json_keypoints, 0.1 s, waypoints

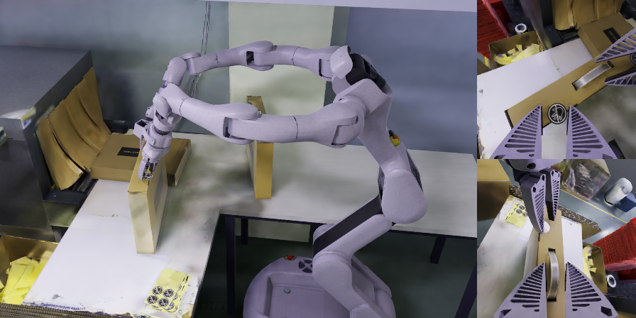R 719 -36 356, 27 57 -77, 91 10 40, 36. L 690 83 331, 37 -18 -91, -43 -90 0, 48. Camera 168 1499 1398, 10 -82 -56, -99 -13 0
{"right": {"points": [685.7, -105.0, 449.1, 693.3, -38.8, 345.4, 744.0, -33.3, 367.6]}, "left": {"points": [645.9, 104.7, 440.9, 675.5, 52.6, 331.5, 704.4, 114.1, 331.2]}}

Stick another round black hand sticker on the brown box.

{"right": {"points": [685.7, -105.0, 449.3, 692.5, -38.9, 345.4, 744.7, -33.2, 368.1]}, "left": {"points": [648.9, 100.5, 446.7, 678.0, 48.3, 336.9, 707.8, 111.6, 337.0]}}
